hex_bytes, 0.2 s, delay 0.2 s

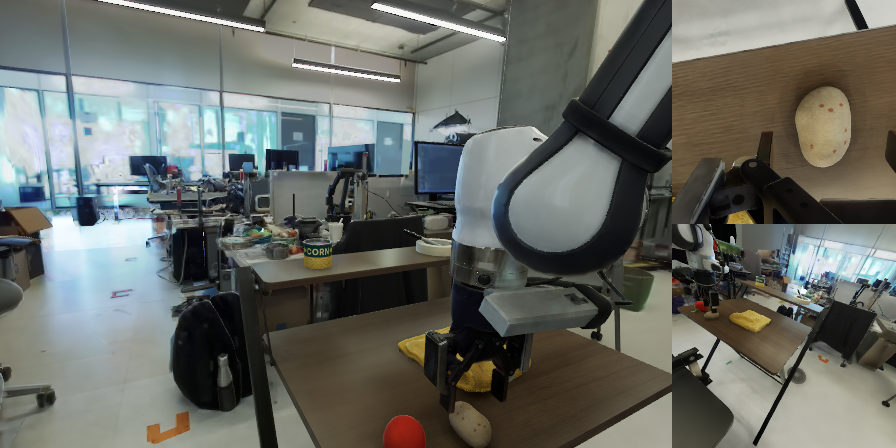R 187 304 400, 0 100 -1, -96 -1 -29, 77. Camera 355, 0 17 99, 100 -2 0

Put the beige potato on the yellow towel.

80080382B80080080026C
